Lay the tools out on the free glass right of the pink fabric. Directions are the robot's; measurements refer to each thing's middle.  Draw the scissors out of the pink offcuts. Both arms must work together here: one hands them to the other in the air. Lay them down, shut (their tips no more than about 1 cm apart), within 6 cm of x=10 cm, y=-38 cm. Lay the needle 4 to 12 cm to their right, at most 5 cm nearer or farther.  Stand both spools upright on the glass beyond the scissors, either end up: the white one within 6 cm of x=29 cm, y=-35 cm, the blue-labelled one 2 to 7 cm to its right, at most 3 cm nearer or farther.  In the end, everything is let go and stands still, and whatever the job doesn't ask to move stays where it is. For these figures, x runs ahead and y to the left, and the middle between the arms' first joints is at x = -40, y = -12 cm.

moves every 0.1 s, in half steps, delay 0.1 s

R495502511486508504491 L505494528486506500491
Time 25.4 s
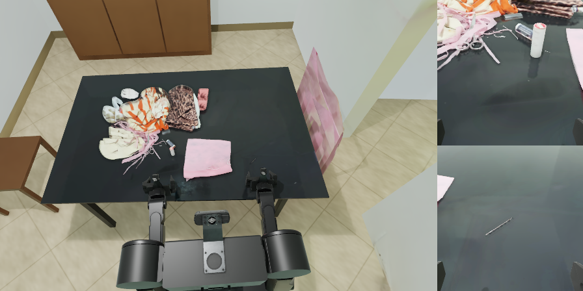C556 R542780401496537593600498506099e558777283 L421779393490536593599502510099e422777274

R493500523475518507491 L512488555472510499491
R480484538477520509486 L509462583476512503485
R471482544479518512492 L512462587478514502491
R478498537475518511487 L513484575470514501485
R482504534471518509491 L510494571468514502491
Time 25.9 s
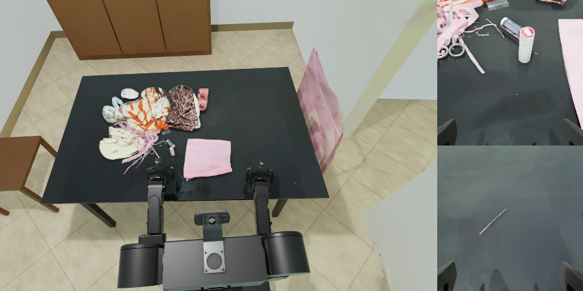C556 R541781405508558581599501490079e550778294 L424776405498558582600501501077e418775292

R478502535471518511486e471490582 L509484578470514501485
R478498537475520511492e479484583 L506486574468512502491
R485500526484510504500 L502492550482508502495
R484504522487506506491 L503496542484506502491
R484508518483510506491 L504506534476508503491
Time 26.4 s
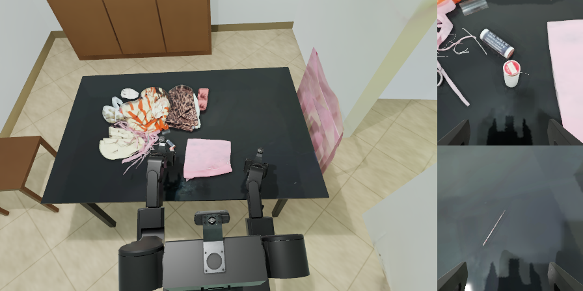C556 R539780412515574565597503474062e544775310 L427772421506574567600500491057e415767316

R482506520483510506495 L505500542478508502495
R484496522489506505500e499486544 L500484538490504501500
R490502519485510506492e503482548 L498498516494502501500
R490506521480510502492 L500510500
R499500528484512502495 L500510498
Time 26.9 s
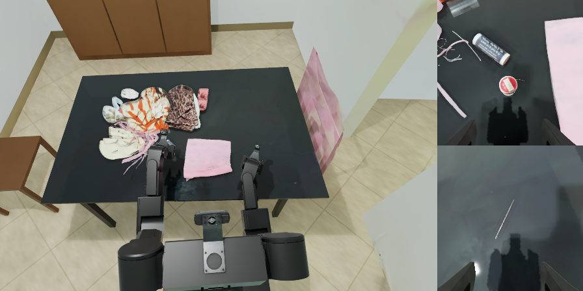C556 R535782414516584551594503465048e541773319 L428771427509581558599499487050e414762325

R496498519490506503500 L500506500e484494500
R495506513488506503491 L500506498e482494500
R495506513486510504491 L492506499
R490500519485512506495 L494502501
R486498522487510508500e491476543
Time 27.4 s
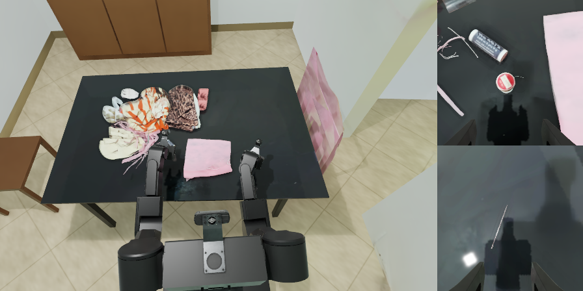C556 R536782417520590540590499457036e540769327 L428773426509582557599499486050e412761325

R490502515491506505500e497484528
R497504506
R498504502
hold
hold
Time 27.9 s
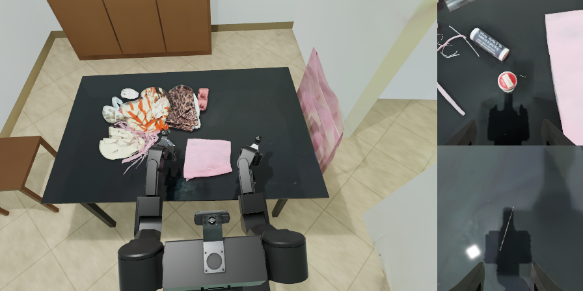C556 R535782419519592534589499454036e539766332 L428773426509582557599499486050e412761325

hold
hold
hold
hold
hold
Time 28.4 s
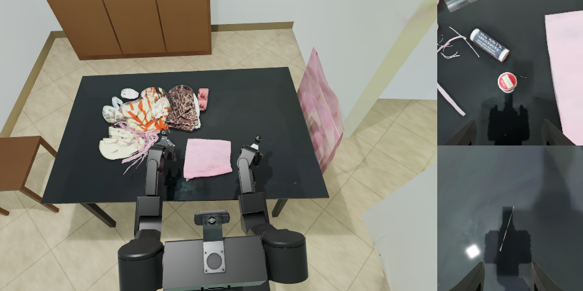C556 R535782419519592534589499454036e539766333 L428773426508582557599500486050e412761326

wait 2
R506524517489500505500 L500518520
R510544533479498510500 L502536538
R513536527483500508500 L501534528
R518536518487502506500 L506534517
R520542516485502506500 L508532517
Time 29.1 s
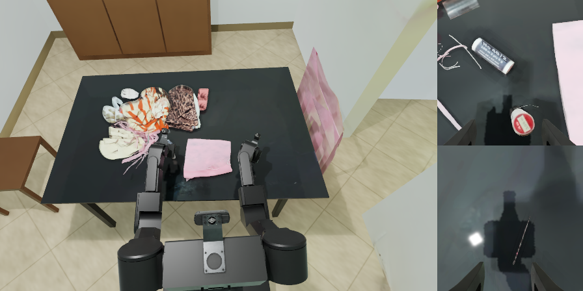C556 R533787425512596526589501455036e538762339 L427777432509581558599499487050e411759329

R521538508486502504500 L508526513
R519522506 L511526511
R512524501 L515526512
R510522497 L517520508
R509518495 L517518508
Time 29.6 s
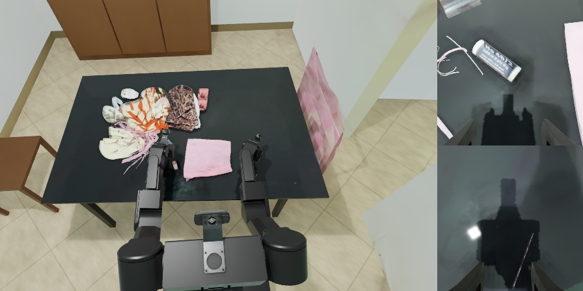C556 R535793427511597520589499455036e539760341 L426783435508582557599499488050e412757331

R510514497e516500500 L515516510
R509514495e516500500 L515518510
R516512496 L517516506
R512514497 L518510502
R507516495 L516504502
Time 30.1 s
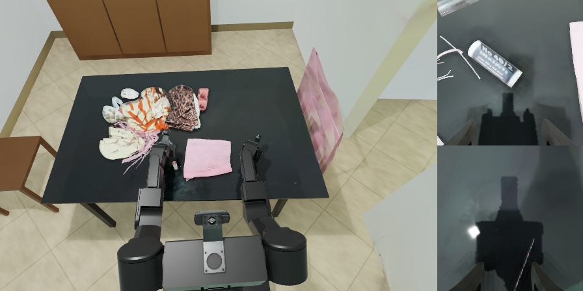C556 R535795427510597520589500455036e541760342 L426786437508582557599499488050e412757332

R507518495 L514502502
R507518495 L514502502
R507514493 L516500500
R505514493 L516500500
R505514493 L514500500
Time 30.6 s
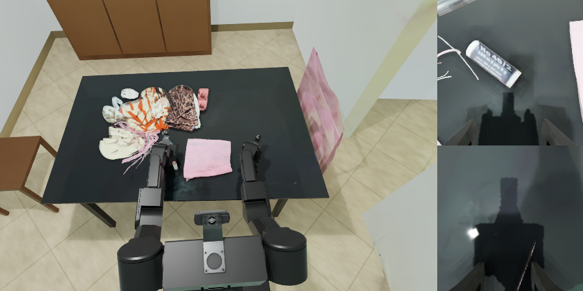C556 R535796427511597521589500455036e541760342 L427786437508582557599499487050e413757332

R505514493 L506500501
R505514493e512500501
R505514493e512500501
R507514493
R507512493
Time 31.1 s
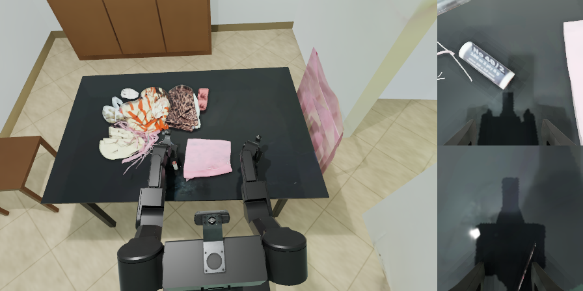C556 R535796428510597521589501454037e542760342 L428786437508582557599499487050e413757332

R507512493
R507512493
R507512493
R507512493
R507512493
R507512493496500498494 L500480496
R507512491496500498494 L499460492
R511488491496496498488 L501446488
R513464488498492498488 L502436486508500499500
R527450489502486500488 L506450463506500499500
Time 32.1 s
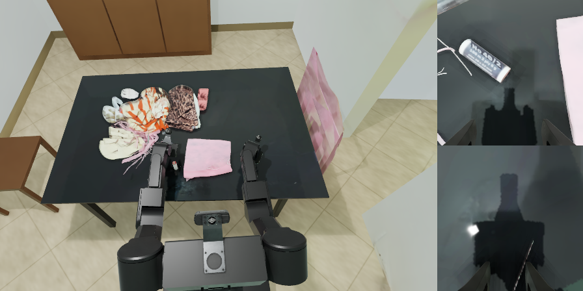C556 R535796427509598519590500456027e542760342 L429783435508584554599500486050e413757332

R541444491508480499488 L506464445
R553450488508472499490 L508484425
R523468475504472520493 L509488418
R504476483506486513495e436502487 L504484449
R536464494509490505500 L503482451506500497500
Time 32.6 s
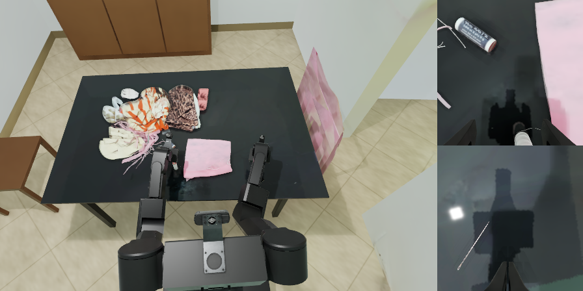C556 R544791421505598517598498481001e530763336 L432775423508583555599501485050e414763323

R557464491508474499500 L501488436
R566472482509476505500 L504498415e480528428
R562480481506472503500 L502506411e473526425
R545482489504488500504 L491500443
R541484491506490501500 L497494474
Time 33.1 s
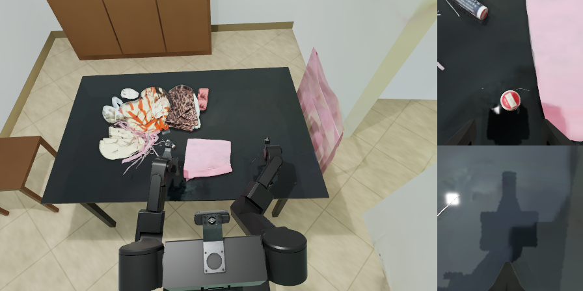C556 R554790417498598519600501509000e526762337 L434773409508582556599499486050e412768313

R545490487506478497500 L499496490
R553490488504490500500 L497496492
R551492492504494498500e514492515 L497496492e473492495
R532496496504490500500 L497498492e469490495
R530500495502494500500 L489498495
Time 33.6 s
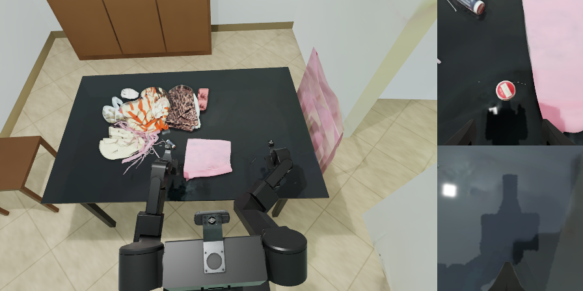C556 R561791414494598520597500525000e528761339 L434773407509582556599499486050e410768311

R528508495
R518510498502500500500e497494506
R510510497e489492509
R504504498 Le476490501
R501498508 Le472488501
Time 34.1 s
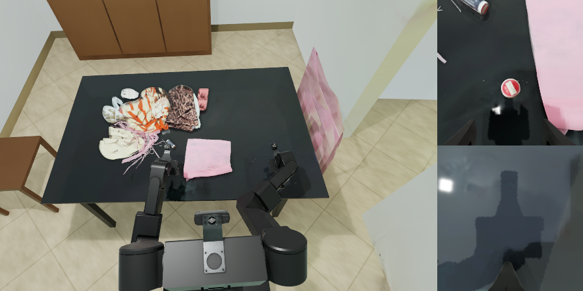C556 R566794412495598519596500527000e530761340 L434773406509582556599499486050e408767311

R501502506 L494500499
R498506502e487492510
Re485492510
R498492504 Le486492504
R498494502 Le488494503
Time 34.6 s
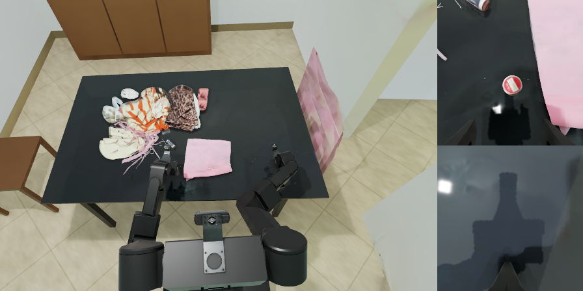C556 R566796413495598520596499528000e530760341 L433773406508582556599499486050e405766310

R498494502
R498494502 L496498502
R498494502 L498498502
R498494502
R496494502
R496496502
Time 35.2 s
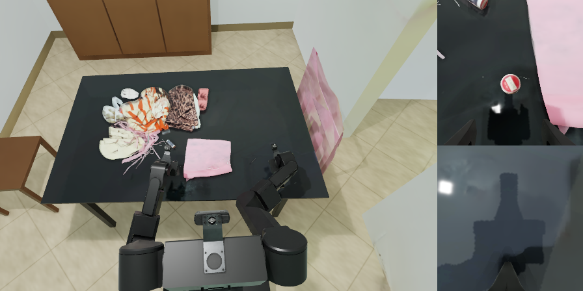C556 R566796413494598520596500528000e530760341 L433774406508583556599500486050e404766310

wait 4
R504498500
hold
R503486506510498503518
R501472510521498506518
R503464512527502505531
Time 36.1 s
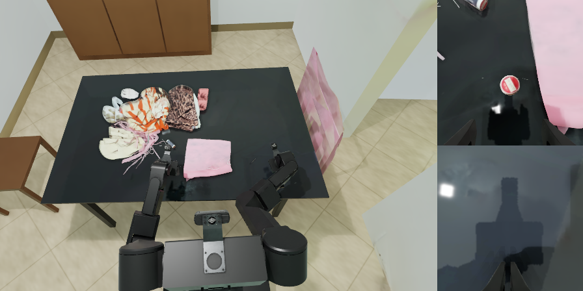C556 R565794414492597525596500528010e529760341 L433773406508582556599500486050e404765311

R501466512527502507520
R496484502515500504511e488498501
R502500496e490496503
R498504498
R496498502
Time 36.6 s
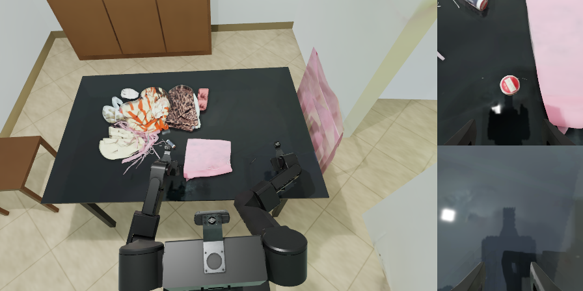C556 R566789416489592539596500527035e527760340 L433773406508582556599500486050e404765311

hold
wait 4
Re518514484
Re541528467
R506508495497496494500e560538457
R517516486496500496500e571538454
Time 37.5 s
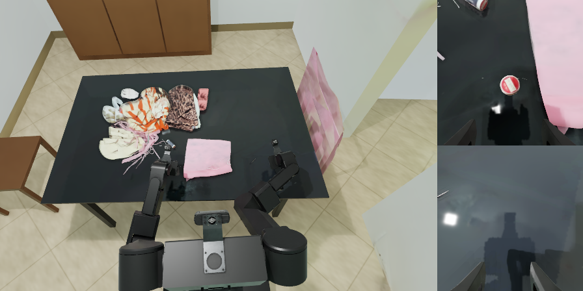C556 R562787418488591541596500528035e529762338 L433773406508582556599500486050e404765311

R513508492e580532457
R492504499e578526457
R485512494494496501500e580522457
R491514491494498503500e588518456
R495510493e594512459
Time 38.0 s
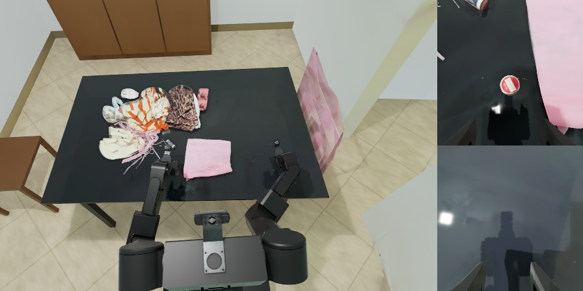C556 R565787417490591541596498527035e543767330 L433773406508582556599500486050e404765311

R495506493e596504463
R489508493e595498465
R489510491e595492469
R493510493e541498485
R493508493e541494487
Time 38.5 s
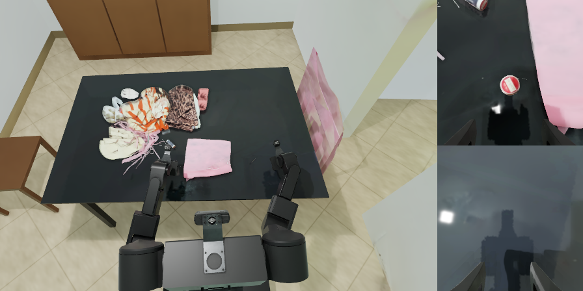C556 R565787417490591540596499527035e559768324 L433773406508582556599500486050e404765311

R488500501499504510500e508500497
R488504497e531494492
R502500500500504504500e502500498
R502504496499496494500e525496493
R496500500501504508500e490502499
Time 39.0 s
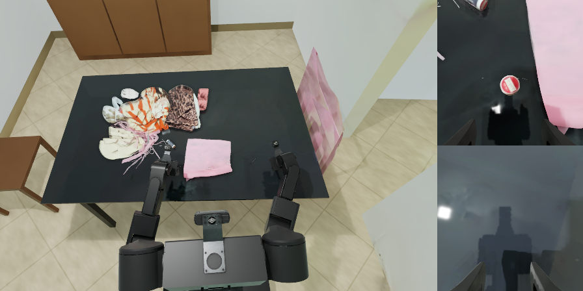C556 R565788416489592539596499528035e562768323 L433773406508582556599500486050e404765311

R498502498e516496496
R498494504503504506500e486502504
R492502501500496496500e510498499
R498494504501504506500e486502504
R498502498499496494500e512496499
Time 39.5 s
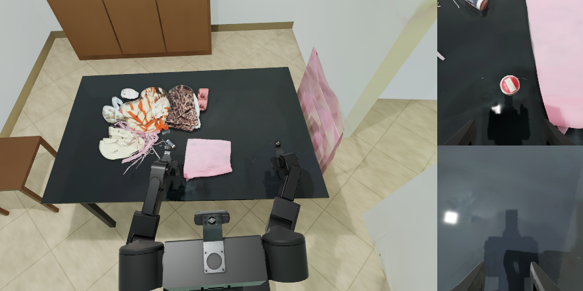C556 R565788416489592538596500528035e563768323 L433773406508582556599500486050e404765311

R502498502503504506500e488502501
R496500498e512496499
R504498500500506504500e486502504
R496502498497496494500e512496499
Re488502503
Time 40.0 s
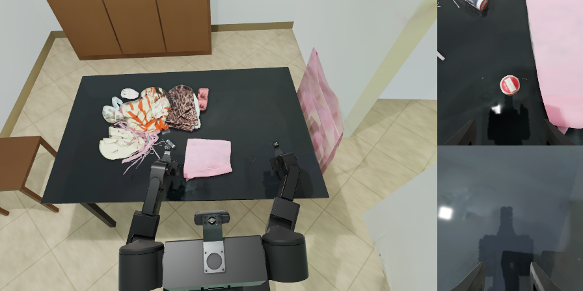C556 R565788416489592539596500528035e563768323 L433773406508582556599500486050e404765311

R498502498500496496500e514498498
R504498502501506506500e488502501
R498502498499496494500e512496499
Re486502504
R496502498e512498499
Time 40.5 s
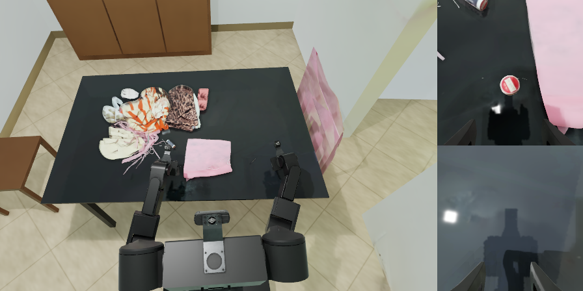C556 R565788416489592538596499528035e563768323 L433773406508582556599500486050e404765311

R504498502501504506500e488502503
R498504498498496496500e514496498
R504498502500504504500e488502503
R496502498499494494500e512498499
R502498502501506506500e486502502
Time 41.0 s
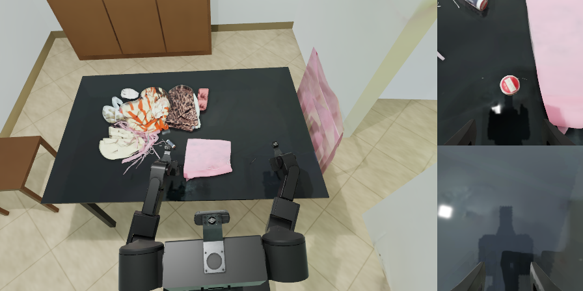C556 R565788416489592538596499528035e563768323 L433773406508582556599500486050e404765311

R496502498e512498499
Re488502501
R498502498499494494500e514498496
Re488502501
R496504498e512498497
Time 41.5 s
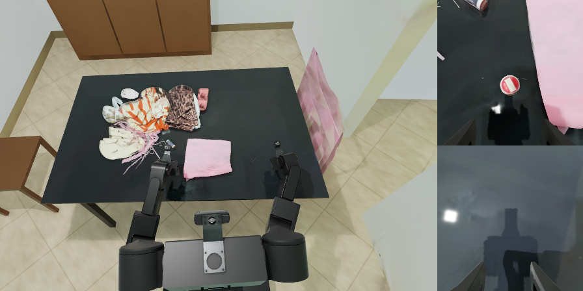C556 R565788416489592538596500528035e563768323 L433773406508582556599500486050e404765311

R502498502501506506500e486502502
R496504498e512498497
R504498502e488502501
R498502498499494494500e512498497
Re486502502
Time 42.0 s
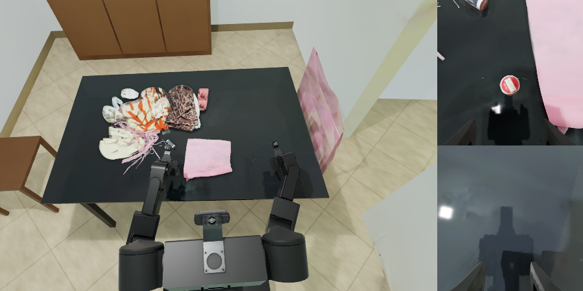C556 R565788416489592538596500528035e563768323 L433773406508582556599500486050e404765311

R496502498e512498497
R502498502501504506500e488502501
R498504498500496496500e514498496
R504500502500506504500e488502501
R496502498500494496500e512498499
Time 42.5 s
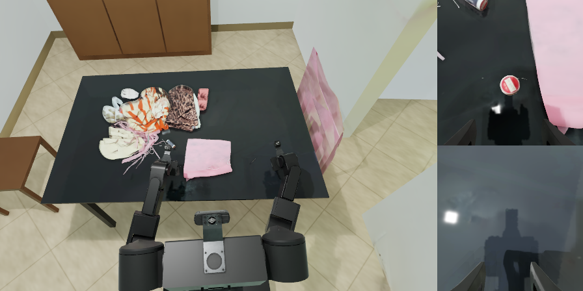C556 R565788416489592538596500528035e563768323 L433773406508582556599500486050e404765311

Re486502502
Re512498497
R502498502500506504500e488502501
R496504498497496494500e514498498
Re488502501
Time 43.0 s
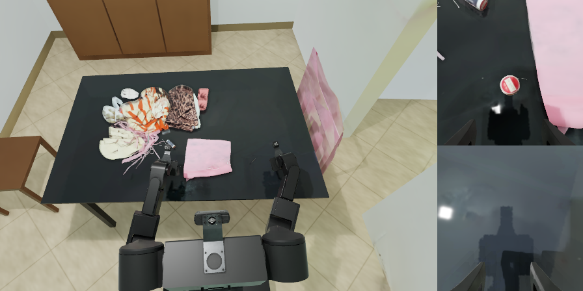C556 R565788416489592538596500528035e563768323 L433773406508582556599500486050e404765311

R498504498499496494500e512498497
R502498502503504506500
R496502498
R511504495
R512502497
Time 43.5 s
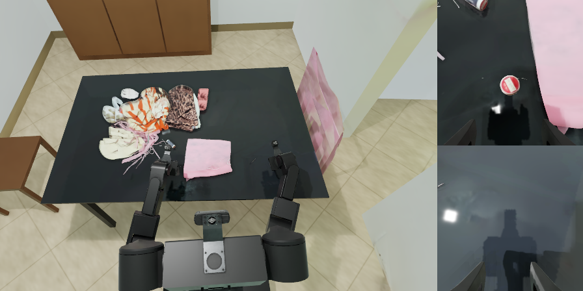C556 R563788417488591539596501529035e563767323 L433773406508582556599500486050e404765311

R506502497
hold
hold
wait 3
R478492502485500496500
R454486505471500491500
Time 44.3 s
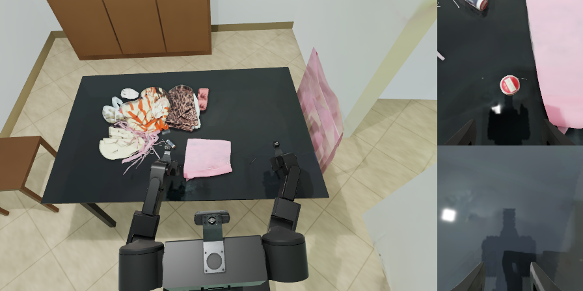C556 R565789415490593536596500528035e567765324 L433773406508582556599500486050e404765311

R434472522473504493500
R465478512471504479500e654362581
R476490503478514482500e588392570
R464494506486520485500
R444494506496526498500
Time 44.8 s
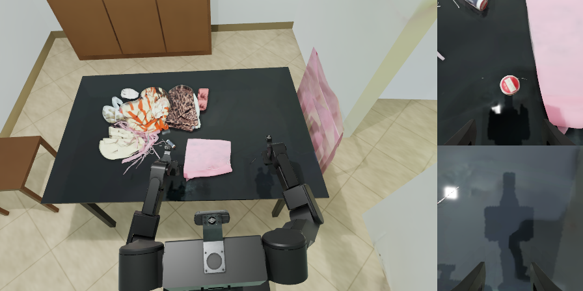C556 R556785417498598518599499514035e588747336 L433773406508582556599500486050e404765311

R444492506500528500500
R439488509500530502500e475478543
R431482512502526502500
R431480514504526502500
R433486510502528504500
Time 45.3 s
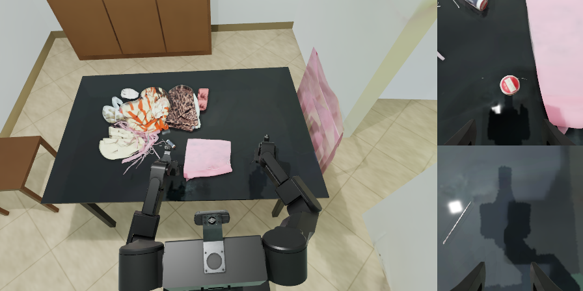C556 R548785417505599515598497482035e584741345 L433773406508582556599500486050e404765311

R449490508502514502500
R455488509502512502500
R462492506500520502500e474474535
R457490509500518502500e470470540
R467486514502508500500
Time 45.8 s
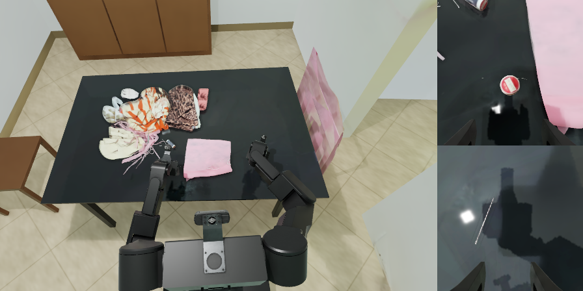C556 R540784417508599515592499462035e579737351 L433773406508582556599500486050e404765311

R471492509500506502500
R472498505500510502500
R466494506500512502500e475474529
R463490508500512502500e474466535
R472482515504510498500
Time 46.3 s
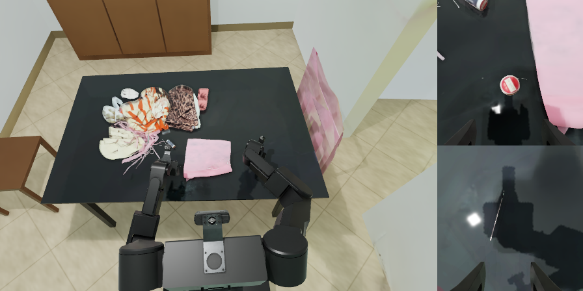C556 R536785417508599513588499452035e575734356 L433773406508582556599500486050e404765311

R479488512502506500500
R476496505
R485494506e489488511
R485492508e491488511
R489490509
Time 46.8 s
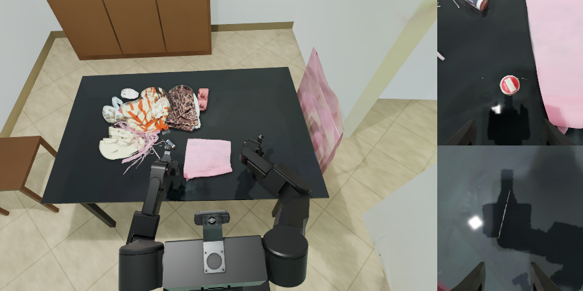C556 R534784418509599513586499449035e573731359 L433773406508582556599500486050e404765311

R491490509
R491494505
R490494503
R492496503
R496500500
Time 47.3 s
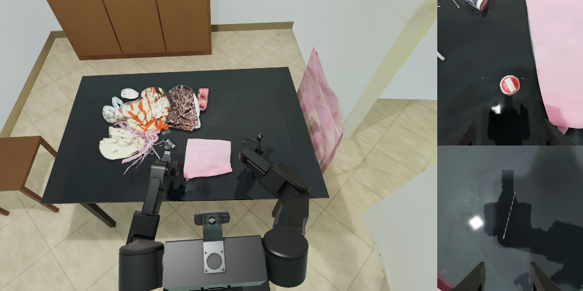C556 R533783419509599514586499449035e572730359 L433773406508582556599500486050e404765311

hold
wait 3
R508522515489500505500 L502518518
R515544528479500512500 L506536534
R519534524485508508500 L505536526
R522528520489510505500e490482515 L510538515
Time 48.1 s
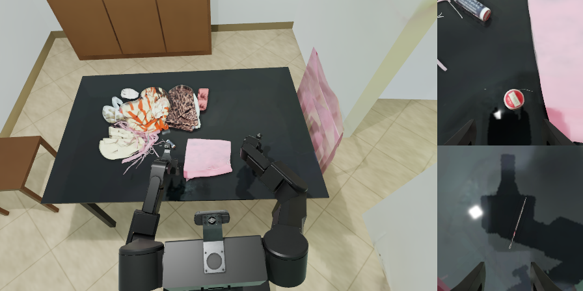C556 R533787421505600507588499452035e570731360 L433774409508581559599500486050e404765312

R514530521489502507500e488476517 L514534517
R520518520492500499500 L513528513e501496512
R515520504 L511528511e499494510
R504524498 L510530513
R498520496 L499526508
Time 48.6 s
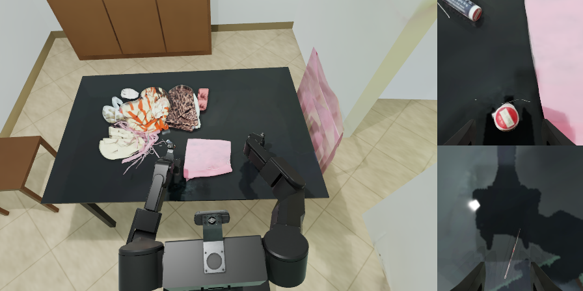C556 R537793426502600500586499449035e567728363 L435780413509581558599500485050e405764314

R497514494 L501526506
R499514494e504492502 L505522507
R501516494e504492504 L505524507
R514510496 L505520507
R516504502 L506514503
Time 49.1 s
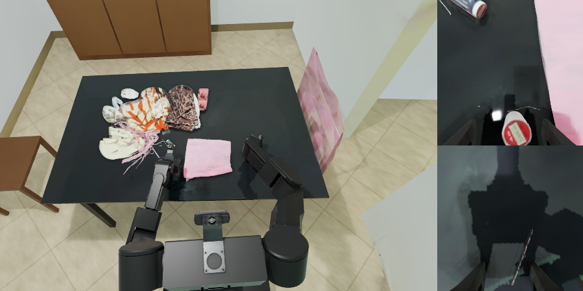C556 R534796424500600498586500449035e566728363 L433785415507582557599500487050e405764315

R512508501 L508508501
R512512499 L510506501
R512516499 L510506501
R510514499 L510506501
R510512497 L510506499
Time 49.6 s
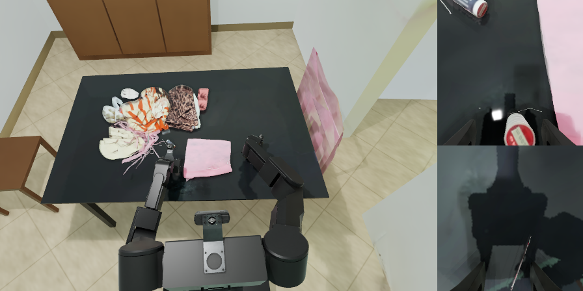C556 R535796426500600500586499449035e566728364 L433785416507582557599500487050e405764315

R509512495 L508504499
R509512495 L504502500
R509512495
R509512495
R509512495
R509512495
R509512495
R507510493
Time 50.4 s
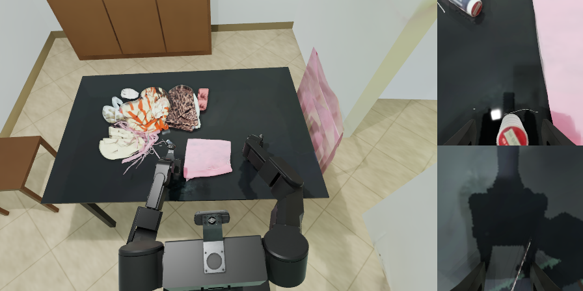C556 R535796426500600500586500449035e566728364 L434786416508582557599500487050e405764316

R507510493
R507510493
R507510493
R507510493498502500494 L500500500500500500494
R507510493500502500494 L500500500500500500494
R509510493498502498488 L500500500500500500488
R507510491498502500488 L500500500500500500488
R507510491498502500488 L500500500500500500488
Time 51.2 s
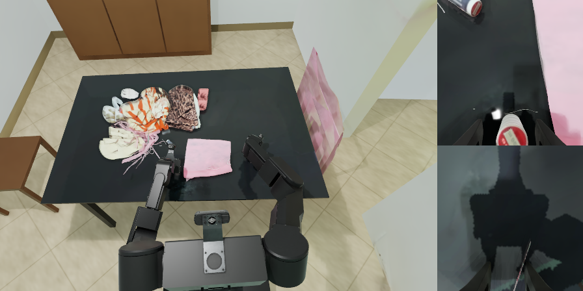C556 R535796426500600501586500449023e566728364 L434786415508582557599500487036e406764316

R505510491498500498489 L500500500500500500488
R501510492498500500491 L500500500500500500488
R501510492498500500493 L500500500500500500488
R503510492498500498495 L500500500500500500489
R503510492 L500500500500500500494
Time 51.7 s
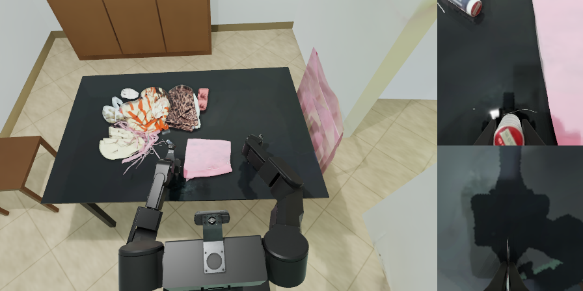C556 R534796427499600501586501449001e566728364 L434786415508582557599500486019e406764316

R503510492 L500500500500500500494
R503510492 L500500500500500500494
R503510492 L500500500500500500504
R507488489498498498504 L502476502502500496500
R509468489 L506450503501500492500
R517456492500490500500 L512440515504500483500
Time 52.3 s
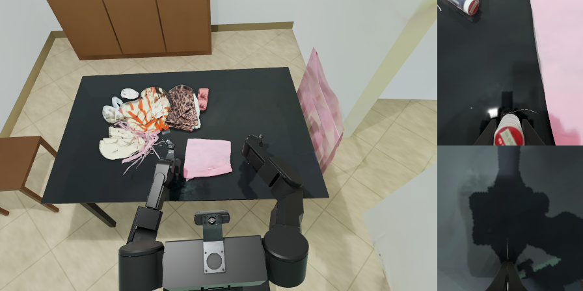C556 R535796425500600498586499448000e567728363 L435786415510583555599498486019e406764316

R521444504506482501500 L521436524511500477500
R529448505506474501500 L523452528511498469500
R530452503508470501500e556452496 L529466525508498463500
R534454502508468499500e558448495 L525478527506498463500
R540450501508466497500 L523484530506498461500
